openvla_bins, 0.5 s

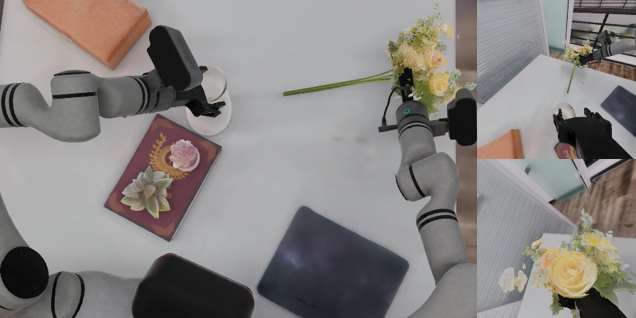R 329 -165 1253, 11 -61 78, 26 78 57, 53. L -53 -122 1096, 50 -15 86, 45 89 -11, 64. Camera 1344, 0 -18 -98

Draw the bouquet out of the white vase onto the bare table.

140 131 158 123 125 140 50 133 128 126 126 121 128 255
